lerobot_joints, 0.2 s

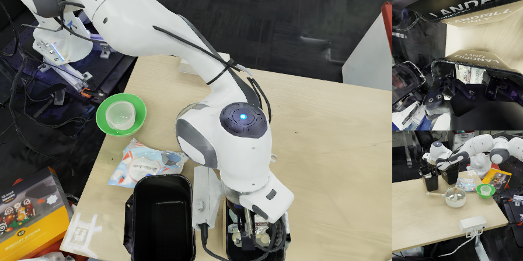R joints -17 63 -7 -57 -2 139 -44, 799 -335 119, 26 -24 -93, -38 87 -33, 83. Camera 728 -449 765, -20 41 -89, 90 43 0
{"j1.pos": -17.1, "j2.pos": 62.7, "j3.pos": -7.1, "j4.pos": -57.3, "j5.pos": -2.4, "j6.pos": 138.6, "j7.pos": -43.8, "grip.pos": 94}

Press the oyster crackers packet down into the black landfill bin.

{"j1.pos": -17.2, "j2.pos": 62.8, "j3.pos": -7.0, "j4.pos": -56.9, "j5.pos": -2.3, "j6.pos": 138.6, "j7.pos": -43.9, "grip.pos": 95}
